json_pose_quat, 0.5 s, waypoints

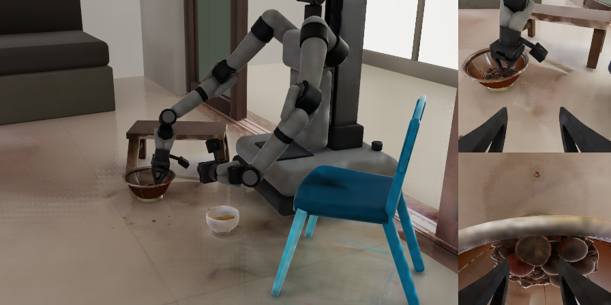R 517 -209 66, 21 -3 -98, 21 98 2, 44. L 406 58 203, 9 -97 -21, -100 -9 1, 48. Camera 931 1690 885, -33 -88 -34, -94 35 0
{"right": {"position": [0.517, -0.209, 0.066], "rotation": [0.104, 0.104, 0.989, -0.002], "gripper": 0.044}, "left": {"position": [0.406, 0.058, 0.203], "rotation": [0.424, 0.577, -0.522, 0.463], "gripper": 0.048}}

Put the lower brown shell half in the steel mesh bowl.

{"right": {"position": [0.511, -0.208, 0.141], "rotation": [0.105, 0.104, 0.989, -0.002], "gripper": 0.045}, "left": {"rotation": [0.424, 0.577, -0.522, 0.464], "gripper": 0.049}}
